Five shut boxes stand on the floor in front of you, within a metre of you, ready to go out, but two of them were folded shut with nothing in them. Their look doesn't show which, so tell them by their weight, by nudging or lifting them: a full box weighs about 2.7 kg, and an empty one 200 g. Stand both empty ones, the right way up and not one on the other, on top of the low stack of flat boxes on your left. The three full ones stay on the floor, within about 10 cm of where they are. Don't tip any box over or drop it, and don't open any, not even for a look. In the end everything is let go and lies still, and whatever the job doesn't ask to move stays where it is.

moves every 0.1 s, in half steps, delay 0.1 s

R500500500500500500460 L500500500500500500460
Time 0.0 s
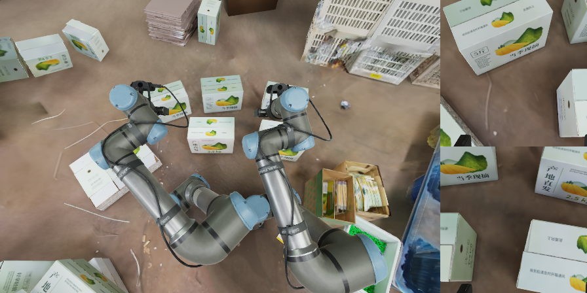C562 R554688386499588547600500501088 L426685388499587549600503498088

R500500500500500500460 L500500500500500500460
R500500500500500500460 L500500500500500500460
R500500500500500500460 L500500500500500500460
R500500500500500500460 L500500500500500500460
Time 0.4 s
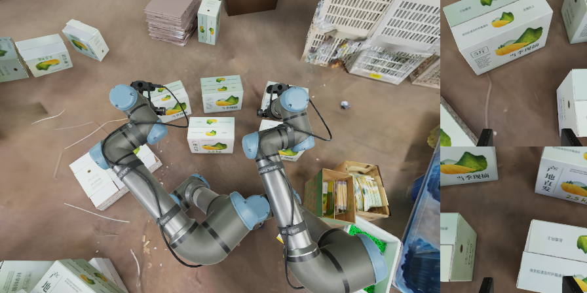C562 R554688386499588547600500501047 L426685388499587549600503498046

R500500500500500500460 L500500500500500500460
R500500500500500500463 L500500500500500500468
R500500500500500500479 L500500500500500500482
R500500500500500500492 L500500500500500500494
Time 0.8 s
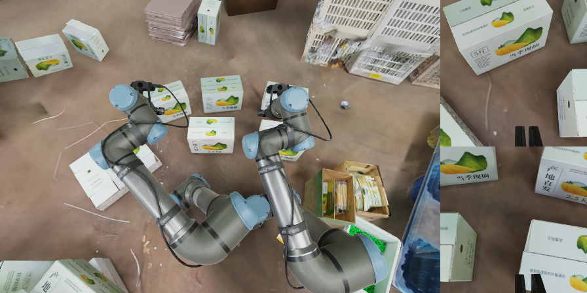C562 R554688386499588547600500501001 L426685388499587549600503498001

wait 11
L500502502500502500500
L501508506498508502500
L504518511494518503500
L506528519491530506500
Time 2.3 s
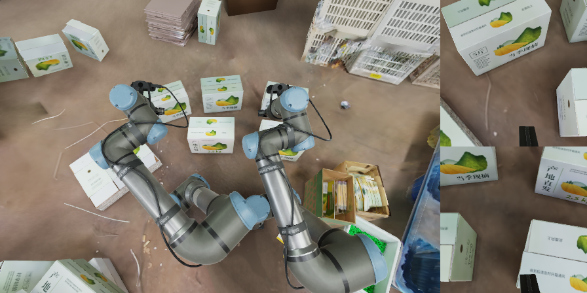C562 R554688386499588547600500501000 L426686389500588548600504493000

L509538525489538506500
L513544528489546508500
L516552532489552508500
L520560533489560506500
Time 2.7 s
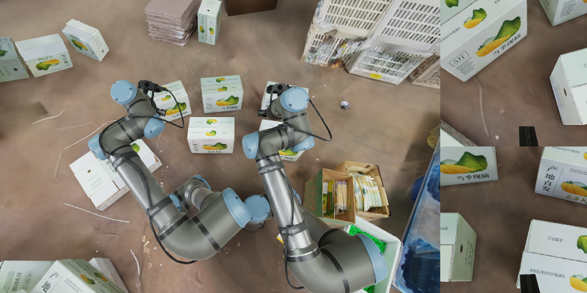C562 R554688386499588547600500501000 L429694394508591540594507466000

L523566534487564507500
L529570533489566506500
L533572532489568506500
L534574530491570504500
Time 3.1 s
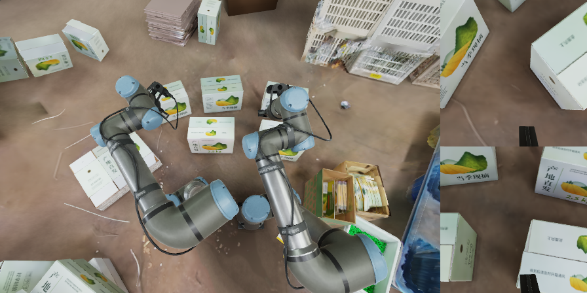C562 R554688386499588547600500501000 L433706400519594528572506431000

L537576525492570501500
L537572523494568499500
L538570519494564499500
L538566517494560499500
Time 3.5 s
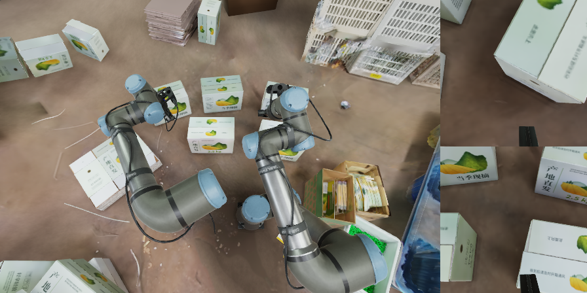C562 R554688386499588547600500501000 L440720404528595513536502407000

L535560512496554499500
L531552510497548496500
L526542507499538496500
L519532504499528496500
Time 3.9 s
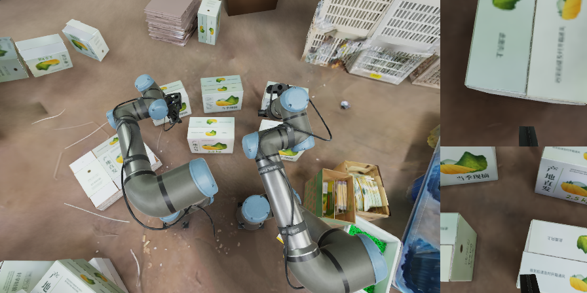C562 R554688386499588547600500501000 L446730406531595501505500400000

L513520502500516498500
L504510501500508500500
hold
hold
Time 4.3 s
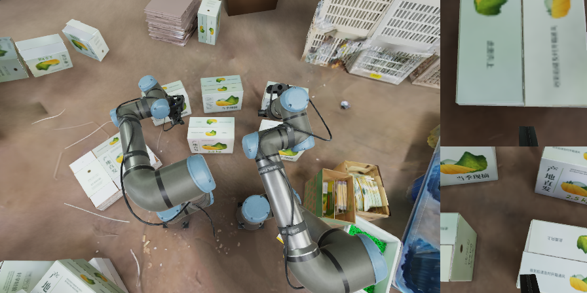C562 R554688386499588547600500501000 L447732406532595499498500400000

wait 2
L502524502
L505578503
L510624500
L511616496
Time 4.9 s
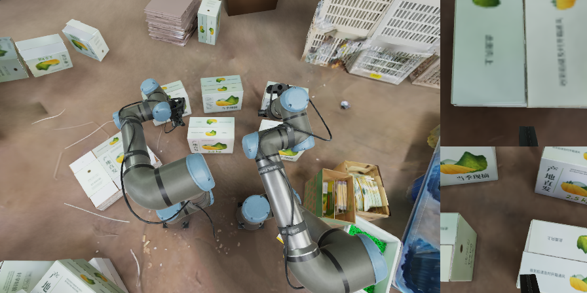C562 R554688386499588547600500501000 L448744407532595499498500400000

L507562497
L502516500
hold
hold
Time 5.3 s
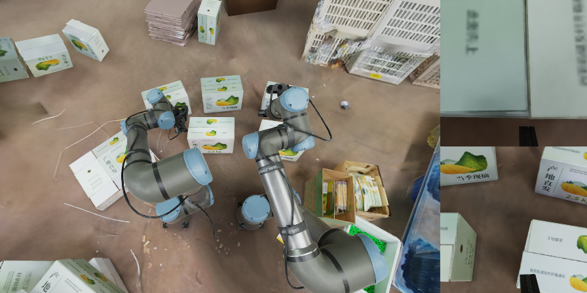C562 R554688386499588547600500501000 L449752406532595499498500400000

hold
L504498501
L508496500
L510496500
L508496500
L508496500
L508496500
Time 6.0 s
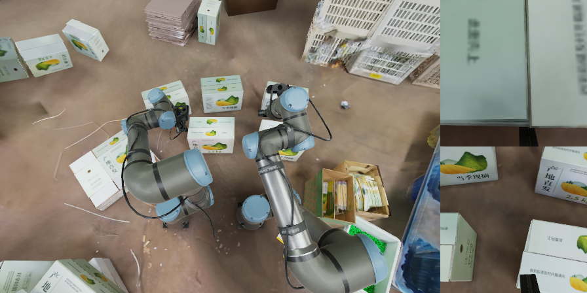C562 R554688386499588547600500501000 L451751406532595499498500400000

L508496499
L506496499
L506496501
L508496500
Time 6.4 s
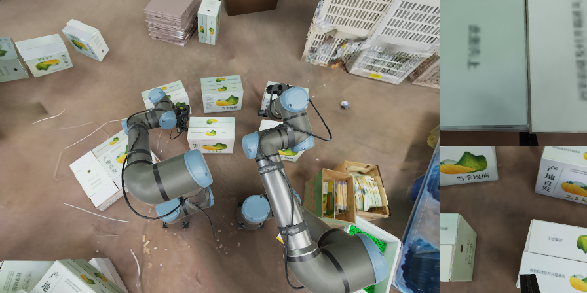C562 R554688386499588547600500501000 L452751406532595499498500400000

L500500500
L500500500
hold
hold
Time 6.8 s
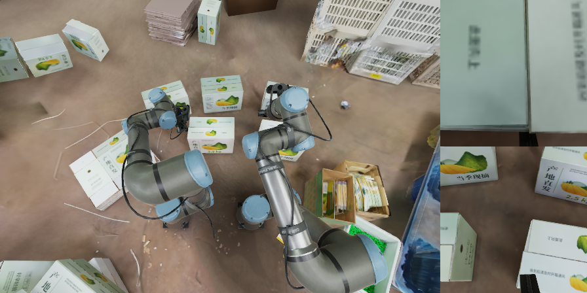C562 R554688386499588547600500501000 L451751406532595499498500400000

hold
L488488500
L474478501
L474452501
L486436501
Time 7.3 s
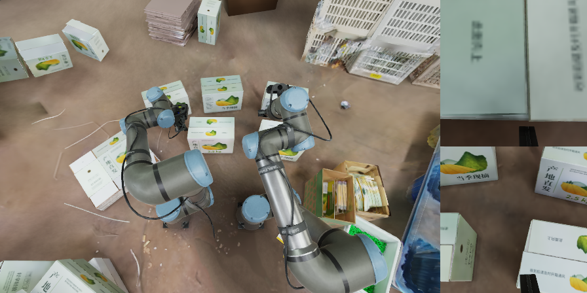C562 R554688386499588547600500501000 L448747406532595499498500400000

L496422501
L496424501
L496452501
L496478501
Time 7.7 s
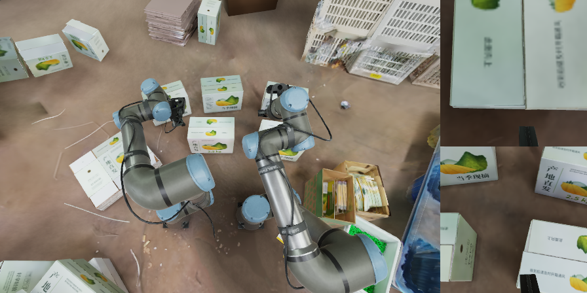C562 R554688386499588547600500501000 L448734407532595499498500400000

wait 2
L497498507
L495490529500498502500
L494480564
L497472600500494502500
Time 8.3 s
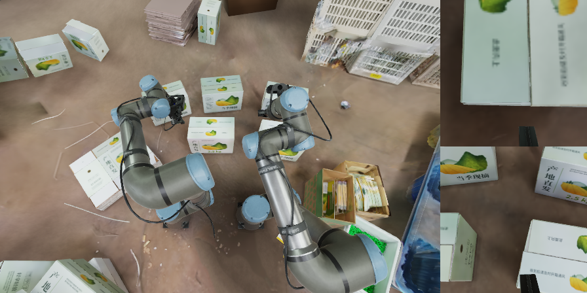C562 R554688386499588547600500501000 L447732411531595500499500400000

L500470628500494500500
L508472649498492500500
L515478666498494500500
L527488672500492502500
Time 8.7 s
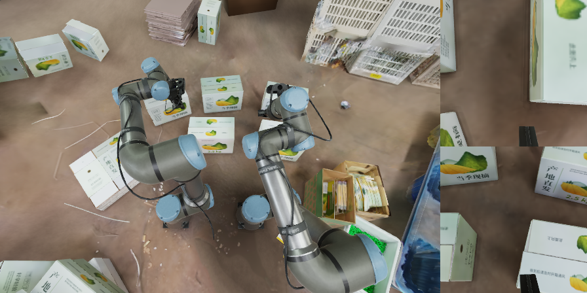C562 R554688386499588547600500501000 L448727437531595500503499400000

L535500671500492502500
L543510663500492500500
L547520650500492500500
L551526631500494500500
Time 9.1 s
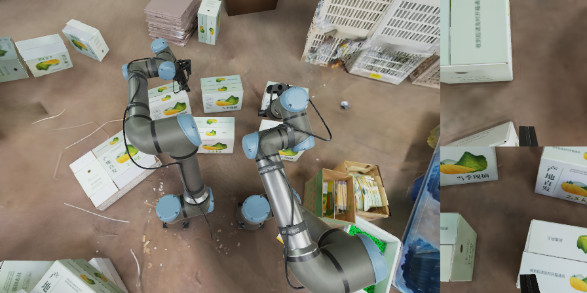C562 R554688386499588547600500501000 L455728467531595502508500400000

L549528607500494500500
L540524580
L525518548
L512508520
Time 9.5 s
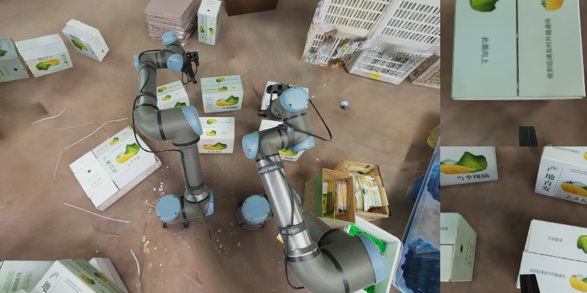C562 R554688386499588547600500501000 L462732483530595503511500401000

L503504504
hold
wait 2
L504540501
L510612498
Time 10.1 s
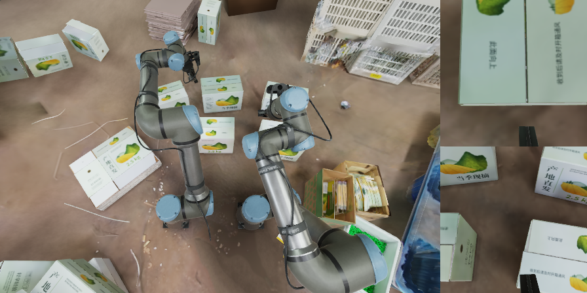C562 R554688386499588547600500501000 L463734484530595503511500401000

L513642495
L509596494
L504530499
hold
